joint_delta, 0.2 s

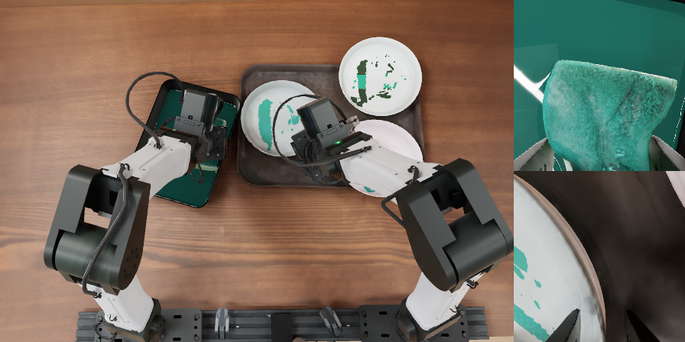R joints 27 109 56 -12 -1 87, 359 -62 22, 37 21 -90, -79 -44 -43, 28. L joints -17 108 55 -13 -7 -11, 389 151 26, 43 -2 -90, -7 -100 -1, 60. Camera 32 28 920, 30 1 -95, -2 -100 -2

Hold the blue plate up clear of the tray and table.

R500500500500500499499 L499499498497498497501
